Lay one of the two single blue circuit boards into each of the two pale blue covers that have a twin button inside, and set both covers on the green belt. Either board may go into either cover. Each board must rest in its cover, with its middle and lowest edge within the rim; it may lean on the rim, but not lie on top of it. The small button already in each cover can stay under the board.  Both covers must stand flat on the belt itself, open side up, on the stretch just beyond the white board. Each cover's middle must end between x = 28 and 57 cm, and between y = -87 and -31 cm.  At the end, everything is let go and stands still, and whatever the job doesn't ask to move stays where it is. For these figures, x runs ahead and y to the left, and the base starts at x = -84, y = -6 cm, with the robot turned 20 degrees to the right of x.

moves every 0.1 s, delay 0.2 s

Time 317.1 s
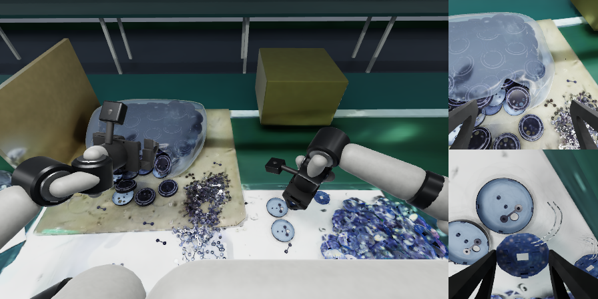C546 R552641336493600507561499579049e605570279 L451595351518550585598500480089e414565233

R480504499499503501490
R483503500
R488502499499501501490e492503505
R494503499
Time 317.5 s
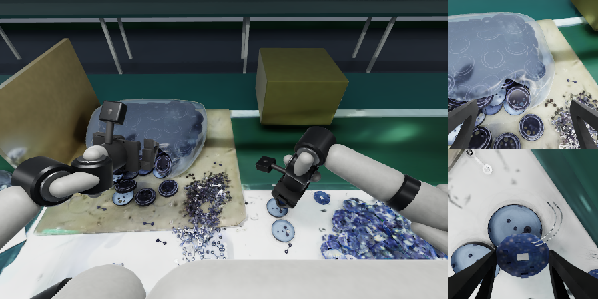C546 R546642337492599508564499577049e600576280 L451595351518550585598500480089e414565233

R498505499
R499505501
R499505500
R499505501
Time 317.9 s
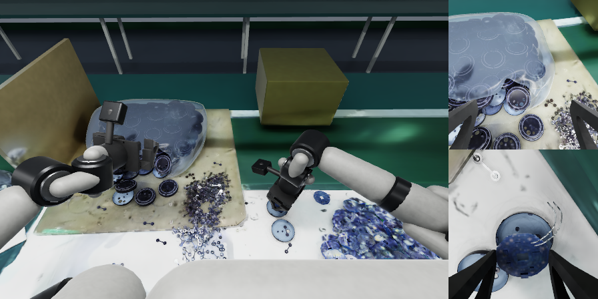C546 R544644336492599506565500576049e598577281 L451595351518550585598500480089e414565233

R499503501e502491505
Re502491505
R501496502
R503496503
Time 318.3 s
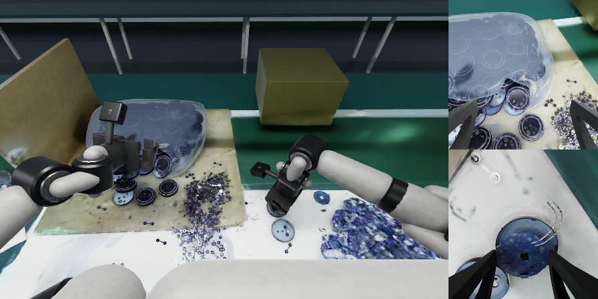C546 R543647335491599506564501577049e598577281 L451595351518550585598500480089e414565233

R503497502
R502497502
R501498501
hold
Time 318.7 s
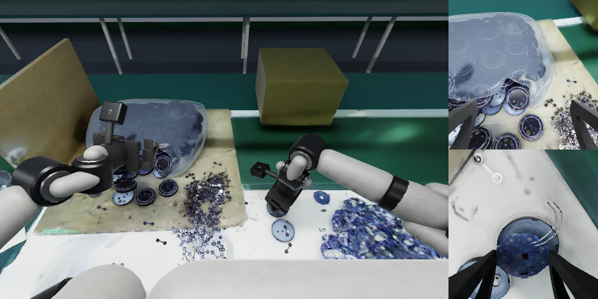C546 R543647336492599506564501577049e598576282 L451595351518550585598500480089e414565233

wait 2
R501502501
R502505501
R502507502
R501506500
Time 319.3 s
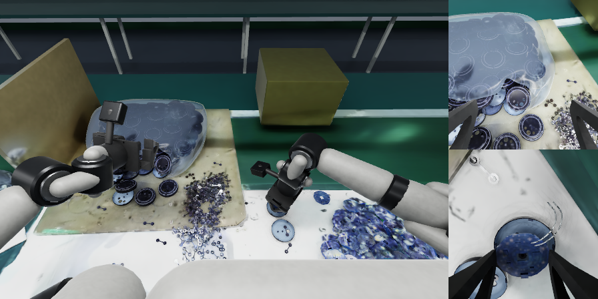C546 R543647337492599507565500576049e598575282 L451595351518550585598500480089e414565233

R501505500
R499505500
R500504500500500500533e500494504
R499502499500500500533e500494503
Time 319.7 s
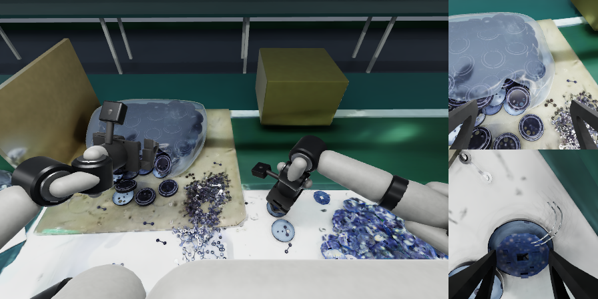C546 R544649337492599507565500576049e598575282 L451595351518550585598500480089e414565233

R500499501500500500524
R501500501500501500505
hold
hold
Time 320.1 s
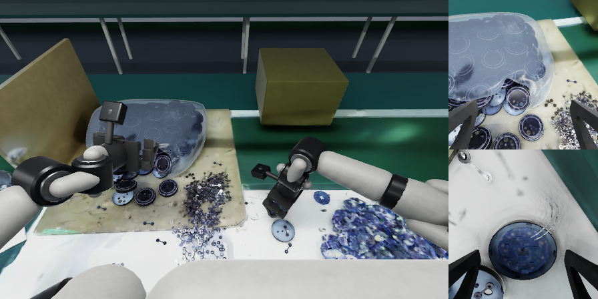C546 R544650337492599507565500576080e598574283 L451595351518550585598500480089e414565233

R499500498
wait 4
R498503499
R497507499
R498507499
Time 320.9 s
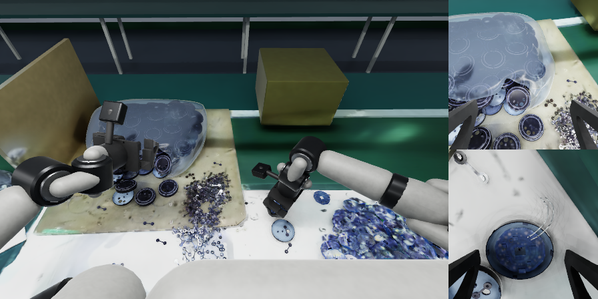C546 R544650337492599507565500576080e598573283 L451595351518550585598500480089e414565233

R498506498
R499503500500499500472
R499502500500499500472e500496503
R499500501500500500484
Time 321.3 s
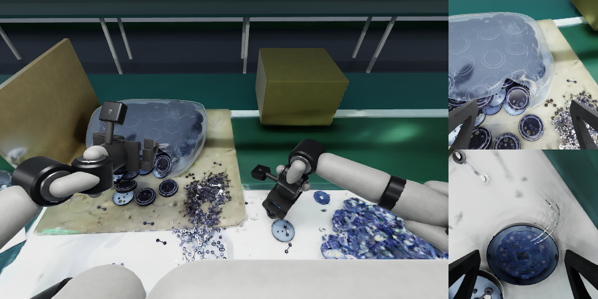C546 R544652337491599507565501576080e598574283 L451595351518550585598500480089e414565233

R500501500500500500489
R500500501500500500489
R500500501500500500489
R500495500
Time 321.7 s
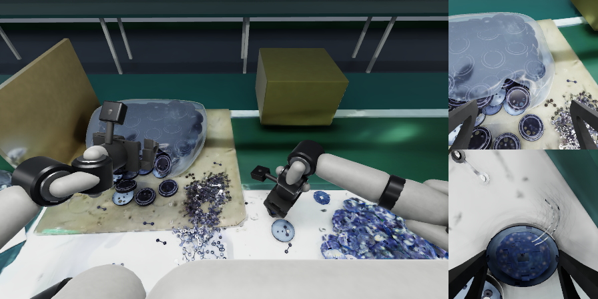C546 R544653337492599507565500576064e598573283 L451595351518550585598500480089e414565233

R500490500
R503481504
R508475510
R518478520
R523483526
R523489525
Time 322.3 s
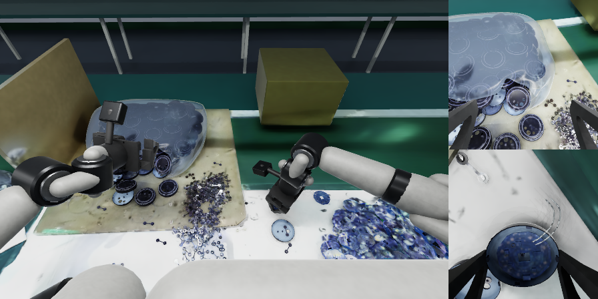C546 R545647338491599506565501576064e599570284 L451595351518550585598500480089e414565233

R524493525e502470511
R523496526e500471512
R528493531
R518492524
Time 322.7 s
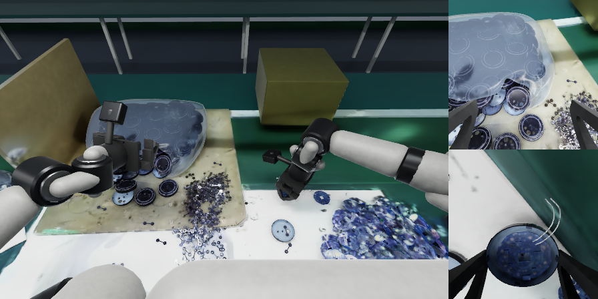C546 R553645347491599505565502576064e601560289 L451595351518550585598500480089e414565233

R517495521
R518499523
R526500528
R516495521
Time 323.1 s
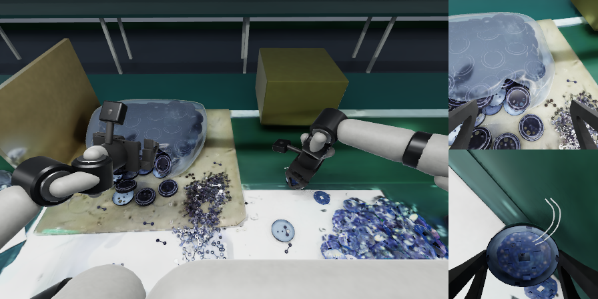C546 R562644356491599506565501576064e600554292 L451595351518550585598500480089e414565233

R512497521
R514502524
R522504526
R514500519
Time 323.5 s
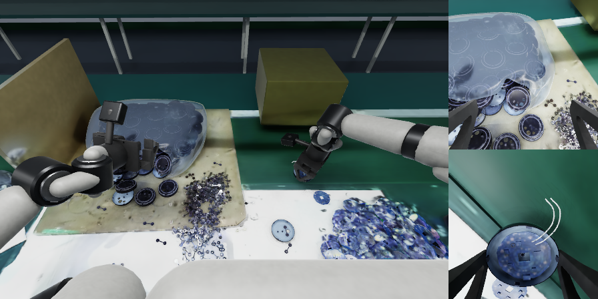C546 R570645365491599506565501576064e597552294 L451595351518550585598500480089e414565233

R506504514
R502508512
R504510509
R504509507
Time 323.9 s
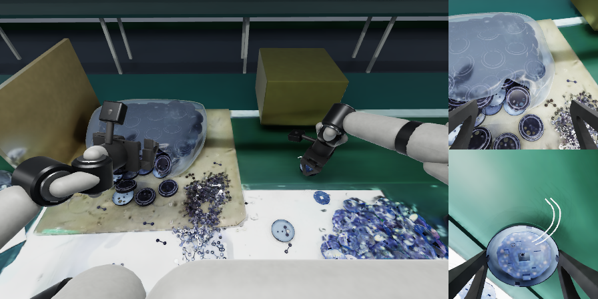C546 R577648372492599507565500576064e593553297 L451595351518550585598500480089e414565233

R501509504
R499505502
R498504501
R498505501
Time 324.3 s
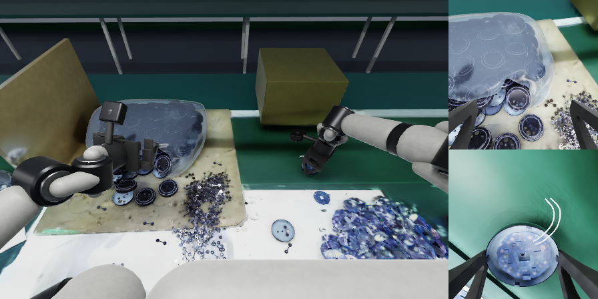C546 R579651375492599507565499576064e590554299 L451595351518550585598500480089e414565233

R498507499
R498508498
R498507499
R499504500
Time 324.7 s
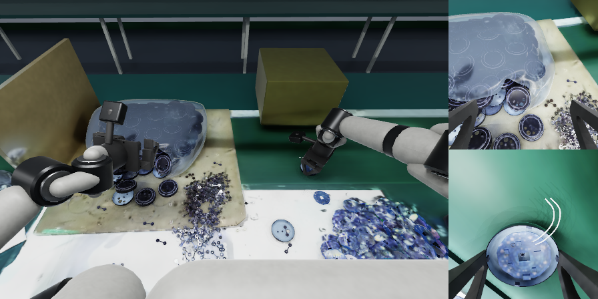C546 R579653375492599507565500576064e588556300 L451595351518550585598500480089e414565233

R498501500
hold
hold
R498499501
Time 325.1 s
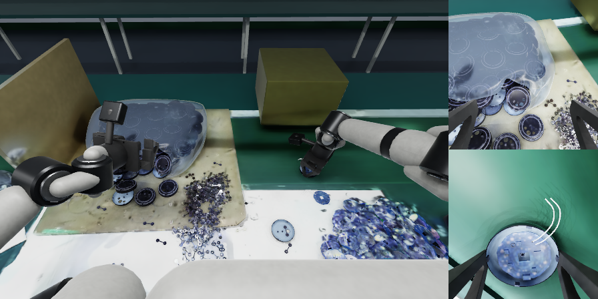C546 R579654375492599507565500576064e588557300 L451595351518550585598500480089e414565233

hold
hold
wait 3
R500500500500500500525
R500500499500500500525
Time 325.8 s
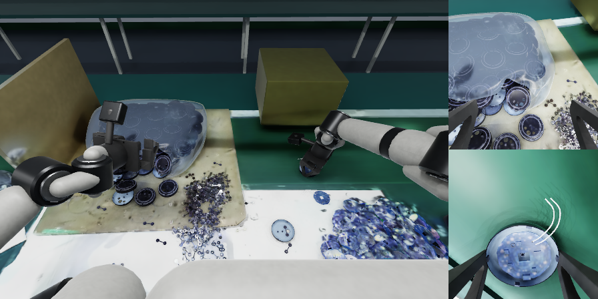C546 R579654375492599507565500576064e587557300 L451595351518550585598500480089e414565233

R500499500500500500518
hold
hold
hold
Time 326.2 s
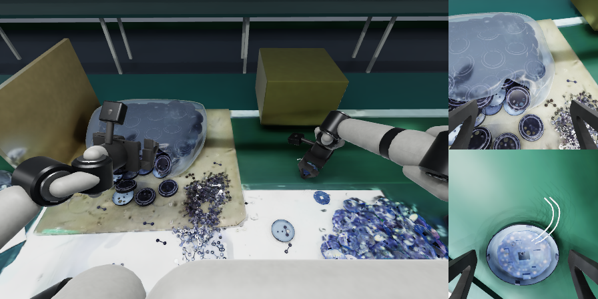C546 R579655375492599507565500576087e587557300 L451595351518550585598500480089e414565233

hold
R500494500
R500489500
R501480497500501500478
R503472496500502499478
R505471487500504498488
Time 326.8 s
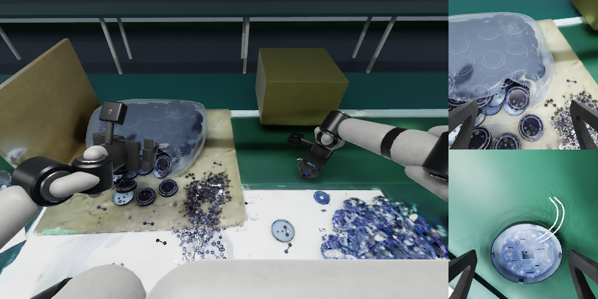C546 R578653374491599506565501576082e589556299 L451595351518550585598500480089e414565233

R507475477500506498500
R507484476499505498500
R511492473499505497500
R508497467499506498500
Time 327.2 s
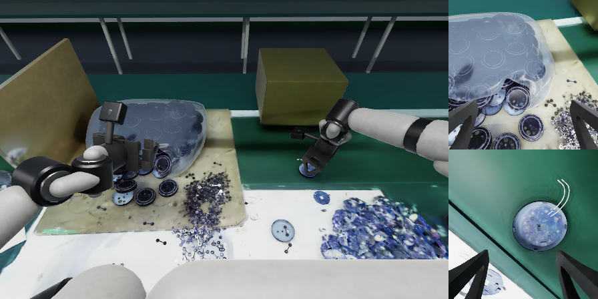C546 R577643368492599506568501573064e597550295 L451595351518550585598500480089e414565233

R505500462498506498500
R507503473498505498500
R506503480499504499500
R504503482500503499500
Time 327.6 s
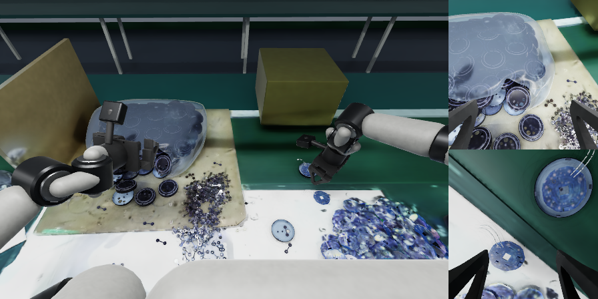C546 R579642356495600505573500568064e605549288 L451595351518550585598500480089e414565233

R503505479498503499500
R504505481498503499500
R503502487
R502504493
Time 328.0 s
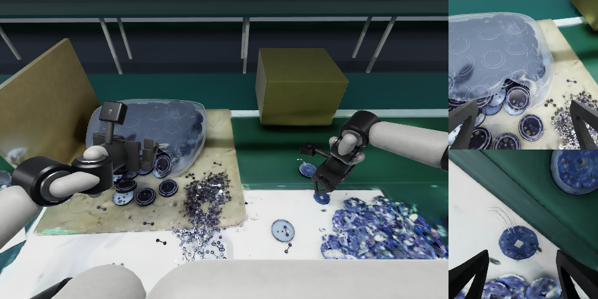C546 R580643349496600504576500565064e608551285 L451595351518550585598500480089e414565233

R502507497
R501508499
R500507499
R500507500
